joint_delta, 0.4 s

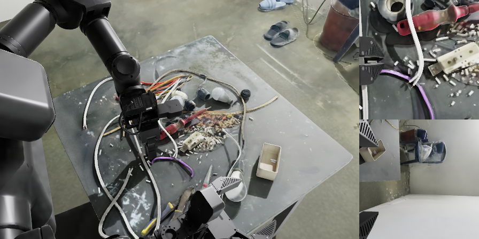R joints 7 -6 -11 -160 -18 73 3, 476 -225 232, 94 16 -29, 16 -99 -2, 108. L joints 82 129 62 -125 159 13 67, 326 123 14, 0 0 -100, -6 -100 0, 11. Camera 183 -428 897, 26 57 -78, 92 -40 1

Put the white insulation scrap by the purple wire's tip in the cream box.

L508494506498497503499491
